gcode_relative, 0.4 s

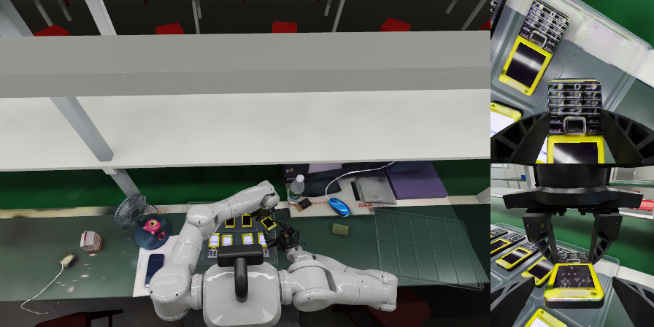R 336 -165 103, 83 44 -34, 47 -88 0, 80. L 402 -131 81, 1 0 -100, 46 -89 0, 55. Camera -135 3 1391, 55 -4 -83, -6 -100 1

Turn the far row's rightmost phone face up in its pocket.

T1 G91 G1 X-0.1 Y-0.3 Z-0.3 A0.0 B0.0 C0.0 S79.9
T2 G91 G1 X15.8 Y-0.7 Z-15.9 A1.7 B-4.6 C-8.0 S43.9
